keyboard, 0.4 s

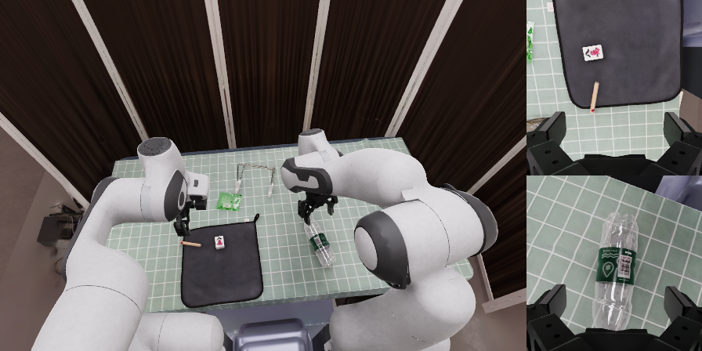R 182 946 476, 16 90 -41, -90 -4 -43, 85. L -235 800 398, 1 100 -3, 3 -3 -100, 85. Camera 1101, -1 82 57, 100 2 0

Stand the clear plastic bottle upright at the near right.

R> a4 f9 w3 k1 e4 l1
